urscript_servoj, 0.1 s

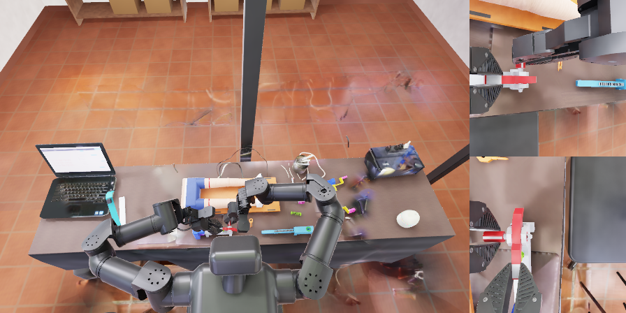R joints -99 -35 116 -110 4 -15 56, 334 9 66, -6 24 -97, -1 97 24, 15. L joints -69 67 -82 -137 49 48 -30, 295 62 75, 0 -57 -82, -100 0 1, 12. Camera -82 -1 1339, 53 -2 -84, -4 -100 0
servoj([-1.7191, -0.6037, 2.0181, -1.9259, 0.0702, -0.2589, 0.9776]) # right
rq_move(219) # right
servoj([-1.2044, 1.1733, -1.4257, -2.3900, 0.8570, 0.8422, -0.5238]) # left
rq_move(227) # left

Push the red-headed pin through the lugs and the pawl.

servoj([-1.7192, -0.6063, 2.0192, -1.9396, 0.0683, -0.2561, 0.9795]) # right
rq_move(255) # right
rq_move(255) # left
